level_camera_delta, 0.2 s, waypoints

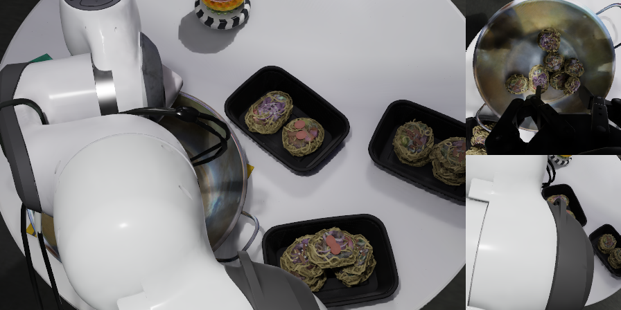R -159 938 518, -4 100 1, -30 -2 95, 68. Camera 1105, 0 88 47, 100 0 0

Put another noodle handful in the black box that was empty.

R489499500500500501501
